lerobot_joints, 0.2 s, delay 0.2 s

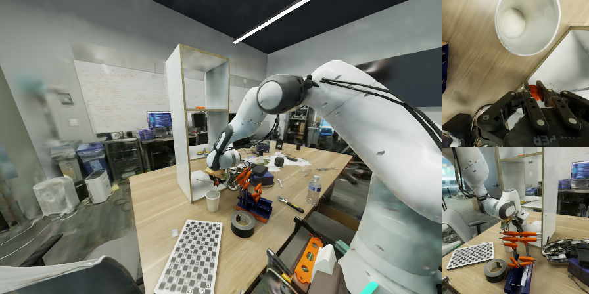R joints 12 44 -8 -106 16 165 44, 691 39 114, 25 2 -97, 77 60 21, 21. Camera 49 459 597, 78 -56 -27, -58 -81 0
{"j1.pos": 11.9, "j2.pos": 44.5, "j3.pos": -8.0, "j4.pos": -106.0, "j5.pos": 16.1, "j6.pos": 164.9, "j7.pos": 44.5, "grip.pos": 23}

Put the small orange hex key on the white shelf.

{"j1.pos": 12.3, "j2.pos": 60.5, "j3.pos": -4.7, "j4.pos": -87.3, "j5.pos": 20.1, "j6.pos": 166.8, "j7.pos": 51.6, "grip.pos": 0}
